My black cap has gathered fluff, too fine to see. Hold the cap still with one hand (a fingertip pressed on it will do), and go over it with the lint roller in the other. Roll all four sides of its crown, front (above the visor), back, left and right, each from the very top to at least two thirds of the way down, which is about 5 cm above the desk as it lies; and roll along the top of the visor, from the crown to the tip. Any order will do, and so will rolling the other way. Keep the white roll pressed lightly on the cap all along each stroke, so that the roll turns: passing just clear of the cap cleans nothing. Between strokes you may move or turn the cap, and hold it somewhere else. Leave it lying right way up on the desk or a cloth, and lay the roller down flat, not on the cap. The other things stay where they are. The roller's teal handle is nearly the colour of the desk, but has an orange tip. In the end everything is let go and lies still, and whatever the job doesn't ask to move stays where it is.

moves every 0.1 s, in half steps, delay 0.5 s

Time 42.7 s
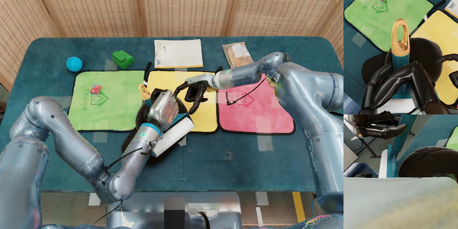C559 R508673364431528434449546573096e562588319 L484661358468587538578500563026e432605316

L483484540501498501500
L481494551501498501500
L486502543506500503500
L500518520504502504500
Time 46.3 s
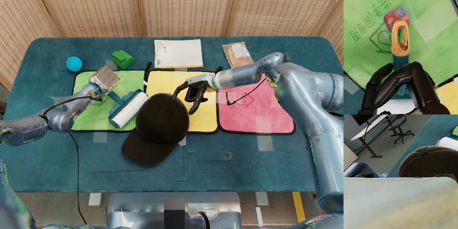C559 R508673365430528434449546573095e563588319 L437693394499600501562500578026e407608303

L500488500503500503500
L499486501503500503500
L500490503
L503494503
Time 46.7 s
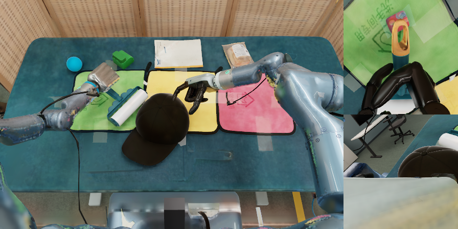C559 R508673365430528434449546573095e563588319 L437689395496600503562500579026e406605303

L504498501
L504498501
L504498501
L506498503
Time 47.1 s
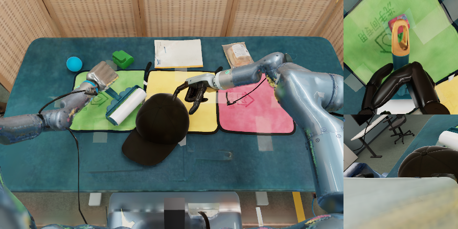C559 R508673365430528434449546573095e563588319 L436687395494600505561500579026e405604303

L504498501
L503498503
hold
hold
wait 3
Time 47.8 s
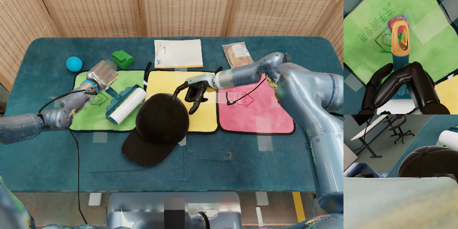C559 R508673365430528434449546573095e563588319 L436687395494600505562500579025e405604303

hold
R500502497 L501520499494500492500
R500504497 L504540496486500483500
R500504497 L496550493483500483500
R500504497 L490550496483500483500
R500504497 L501534493493504496500
R500504497 L515518490500508506500
R500504497 L518498487
R500504497 L507484490
R500504497 L508470489
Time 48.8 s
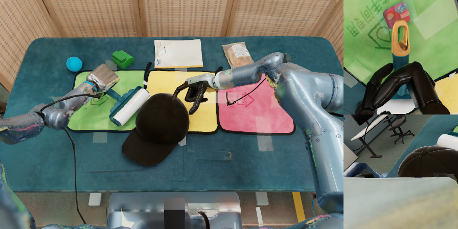C559 R508673365430528434449546573095e563588319 L438694394511599494559498581025e407607303

R500504497 L514460486500498494500
L520452486501498493500
L521452484501500496500
L522450483504502501500
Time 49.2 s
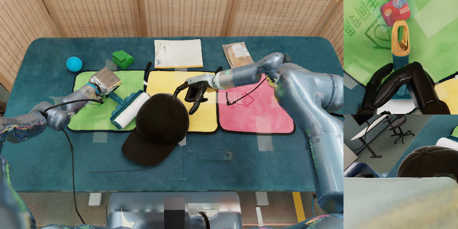C559 R508673365431528434449546573095e563588319 L439696393508599493562501578025e408607304

L527444484507504507500
L537440488516508513500
L541440487521510518500
L538446481521508521500
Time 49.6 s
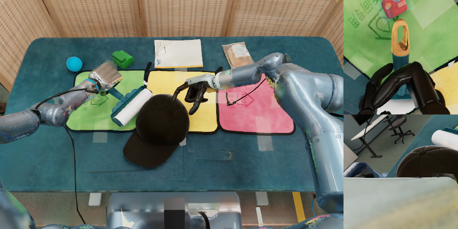C559 R508673364431528434449546573095e563588319 L442687392508600495563499578025e403602302

L539448480520508520500
L545456471517508517500
L551460463517510517500
L538480470509508508500
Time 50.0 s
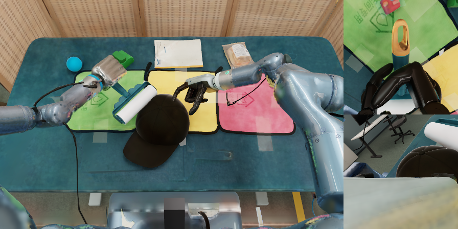C559 R508673364431528434449546573095e562588319 L448674390499600505567497574025e403592305

L539488466506506508500
L539480460514506517500
L535490467507504507500
L529498467506502506500
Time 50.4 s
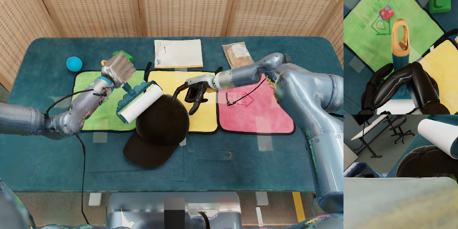C559 R508673364431528434449546573095e562588319 L455663386484596522571496570025e406587309

L527494464510502513500
L534496460507502510500
L524504470503502506500
L510498484
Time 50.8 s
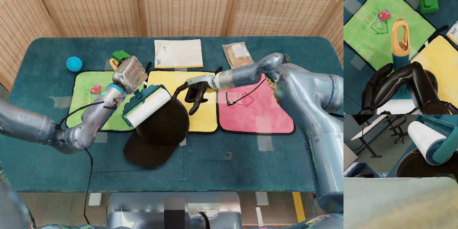C559 R508674364431528434449546573095e562588319 L463657380477592532575496566026e411588311

L499488493
L497490497
L499486501
L499484501
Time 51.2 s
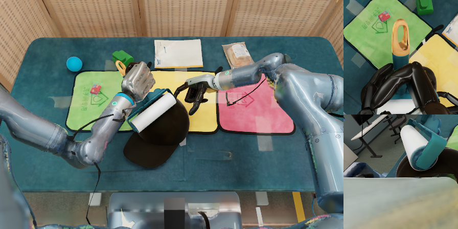C559 R508674364431528434449546573095e562588319 L469654375472588539576495565026e415592313

L499482501
L500484500
L500484500
L499484501
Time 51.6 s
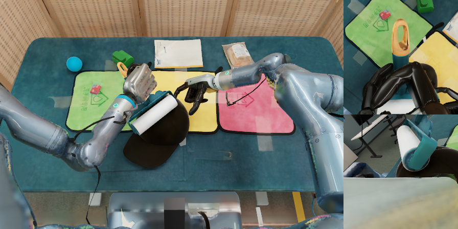C559 R508674364431528434449546573095e562588319 L469653373471588538576497565026e416591314

L499488501
L500492503
L500496500
hold
